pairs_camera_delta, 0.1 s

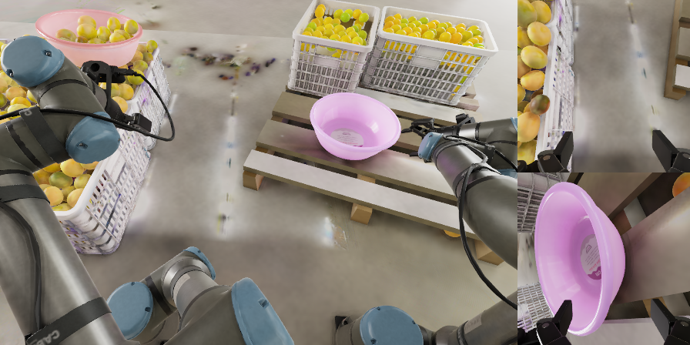R 517 -103 926, -48 0 88, 45 86 24, 87. L -334 -106 689, 1 17 99, 100 6 -2, 88. Camera 911, 2 -63 -78

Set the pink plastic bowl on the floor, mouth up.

R: position x=-1 y=-1 z=+5 rotation rx=+0.0 ry=-0.8 rz=+1.4
